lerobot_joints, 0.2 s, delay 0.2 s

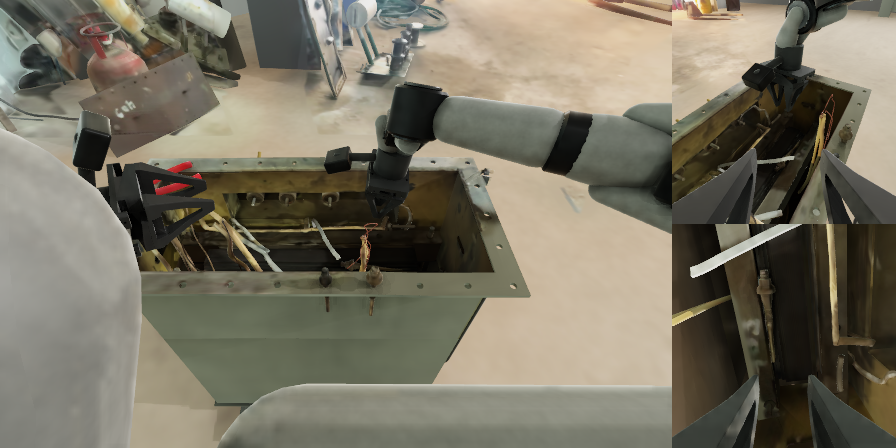R joints -59 24 -62 -99 -4 66 -66, 519 -17 661, 4 12 -99, 99 -12 2, 30. L joints -57 105 -86 -118 68 -39 -49, 376 231 811, 47 -86 -17, -88 -48 -1, 40. Torso joints 500. Base. Camera 63 59 1086, 70 0 -72, 1 -100 0
{"right_j1.pos": -59.2, "right_j2.pos": 24.1, "right_j3.pos": -62.0, "right_j4.pos": -98.6, "right_j5.pos": -4.0, "right_j6.pos": 66.3, "right_j7.pos": -66.4, "right_grip.pos": 34, "left_j1.pos": -57.3, "left_j2.pos": 104.7, "left_j3.pos": -86.0, "left_j4.pos": -117.6, "left_j5.pos": 67.7, "left_j6.pos": -39.1, "left_j7.pos": -49.2, "left_grip.pos": 45, "t1.pos": 500.2, "forward.pos": 0.0, "left.pos": 0.0, "turn_left.pos": 0.0}

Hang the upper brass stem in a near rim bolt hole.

{"right_j1.pos": -61.5, "right_j2.pos": 10.5, "right_j3.pos": -70.5, "right_j4.pos": -86.3, "right_j5.pos": -9.1, "right_j6.pos": 67.9, "right_j7.pos": -69.4, "right_grip.pos": 33, "left_j1.pos": -57.3, "left_j2.pos": 104.7, "left_j3.pos": -86.0, "left_j4.pos": -117.6, "left_j5.pos": 67.7, "left_j6.pos": -39.1, "left_j7.pos": -49.2, "left_grip.pos": 47, "t1.pos": 500.2, "forward.pos": 0.0, "left.pos": 0.0, "turn_left.pos": 0.0}
